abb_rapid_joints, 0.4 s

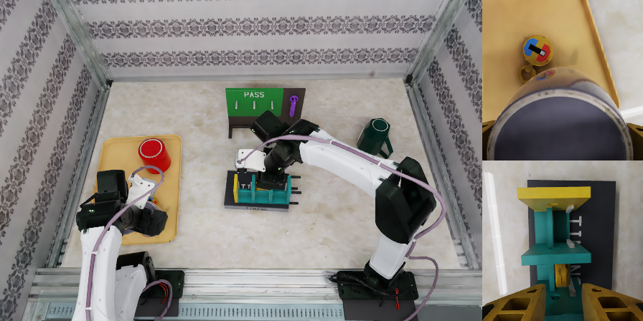R joints 45 101 82 -54 -11 -41, 257 -8 131, 7 33 -94, 100 -6 5, 25. L joints 8 39 36 -64 8 25, 154 307 112, 38 -7 -92, -28 -96 -5, 82. Camera -185 17 963, 51 3 -86, 1 -100 -3
T_ROB_R: MoveAbsJ [45.0,101.2,82.3,-54.2,-10.9,-40.8], vmax, fine, tool0;
T_ROB_R: g_MoveTo 24.8;
T_ROB_L: MoveAbsJ [8.2,39.5,35.7,-64.3,7.7,24.5], vmax, fine, tool0;
T_ROB_L: g_MoveTo 81.9;

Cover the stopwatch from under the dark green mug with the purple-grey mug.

T_ROB_R: MoveAbsJ [45.0,105.6,82.6,-54.0,-11.1,-41.8], vmax, fine, tool0;
T_ROB_R: g_MoveTo 24.0;
T_ROB_L: MoveAbsJ [14.0,51.1,37.2,-51.5,10.1,32.5], vmax, fine, tool0;
T_ROB_L: g_MoveTo 75.1;
